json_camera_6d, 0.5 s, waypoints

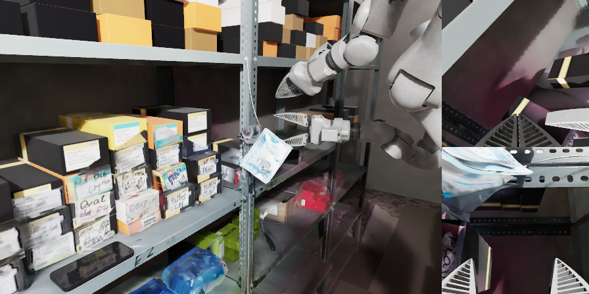R 202 -64 1076, -96 -4 28, -3 -97 -24, 89. L 194 -176 996, -42 21 88, 79 56 24, 0. Camera 397, 0 -97 -24
{"right": {"position": [0.202, -0.064, 1.076], "rotation": [-0.280, 0.237, -0.930, -0.029, -0.971, -0.239], "gripper": 0.089}, "left": {"position": [0.194, -0.176, 0.996], "rotation": [0.449, -0.799, 0.400, 0.788, 0.565, 0.245], "gripper": 0.000}}

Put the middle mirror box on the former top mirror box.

{"right": {"position": [0.217, 0.016, 1.093], "rotation": [-0.283, 0.226, -0.932, -0.044, -0.974, -0.222], "gripper": 0.091}, "left": {"position": [0.193, -0.176, 0.996], "rotation": [0.448, -0.800, 0.399, 0.789, 0.564, 0.245], "gripper": 0.000}}
